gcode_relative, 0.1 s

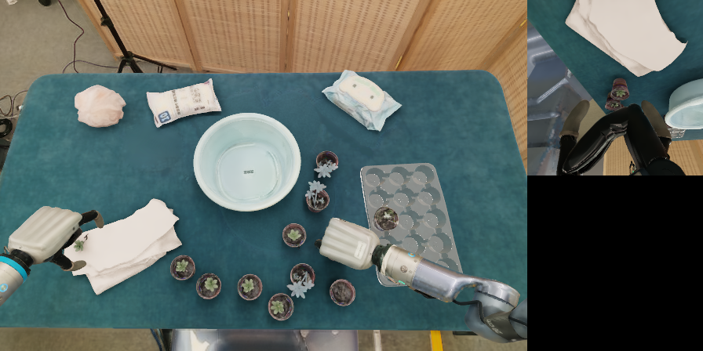R 340 -183 72, -7 4 -100, 40 92 0, 20, tips -17 98 113, -35 117 140, -29 81 87, -42 78 75, -55 82 61. L 360 326 177, -18 -50 -85, 94 -33 0, 68, tips 33 80 127, 49 138 137, 46 76 89, 53 76 66, 69 76 56. Camera 209 -26 859, 37 0 -93, -6 -100 -2

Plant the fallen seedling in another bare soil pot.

T1 G91 G1 X-0.1 Y0.2 Z-2.8 A0.0 B0.0 C0.0 S18.5
T2 G91 G1 X0.0 Y0.0 Z0.0 A0.0 B0.0 C0.0 S73.3
